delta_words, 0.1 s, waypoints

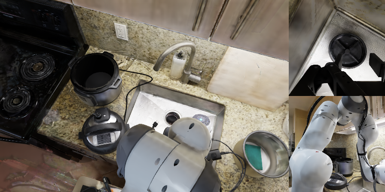R 269 1026 169, 13 96 -23, -98 9 -19, 46. Camera 1114, 0 89 45, 100 0 0

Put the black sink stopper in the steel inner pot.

R right 12 down 54 near 2 tipaway 1 close 8
